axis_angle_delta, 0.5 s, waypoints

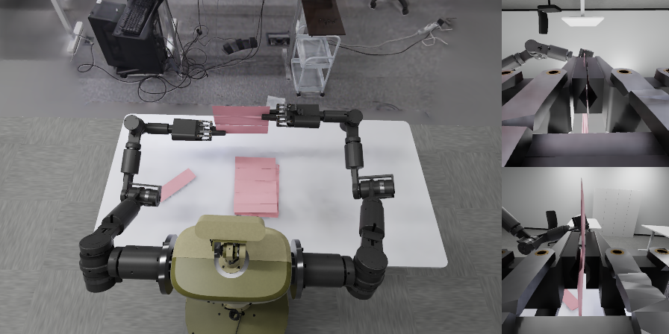R 553 -89 477, -3 100 0, 100 3 7, 5. L 553 82 356, 2 -100 -4, 100 2 0, 1. Camera -142 -41 1379, 46 0 -89, 4 -100 2

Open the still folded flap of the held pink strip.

right position: 0.0 0.1 -0.1; rotation: 0.08 0.84 -0.53 0.6; gripper: 1.4
left position: 0.0 0.0 0.1; rotation: -1.00 -0.02 -0.06 0.2; gripper: 0.0
